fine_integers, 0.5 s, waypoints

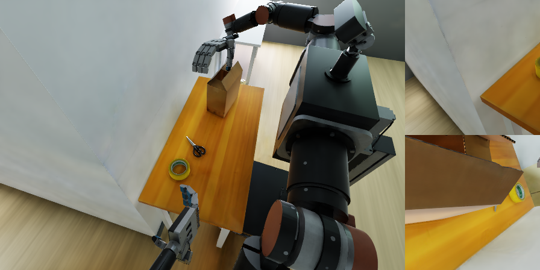R 453 -338 279, -20 35 -92, -72 -68 -10, 139, tips -102 -34 149, -164 -201 127, -133 -216 127, -104 -235 124. L 390 473 164, 94 -1 -34, -1 -100 2, 144, tips -104 36 147, -157 205 127, -127 221 126, -94 233 127. Camera 194 601 942, 22 -57 -79, -93 -36 0
45348,-33760,27925,-26301,11019,4693,13949,-10172,-3421,14942,-16399,-20070,12698,-13262,-21605,12701,-10394,-23494,12428,38959,47337,16384,25549,36,17980,14392,-10444,3553,14716,-15712,20489,12706,-12663,22120,12648,-9391,23325,12740

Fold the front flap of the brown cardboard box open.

43041,-33359,27156,-26280,10968,5311,14200,-10191,-3416,14943,-16362,-20023,12734,-13207,-21529,12752,-10379,-23471,12443,38959,47334,16384,25548,36,17979,14379,-10444,3549,14716,-15721,20503,12696,-12683,22152,12626,-9408,23355,12724
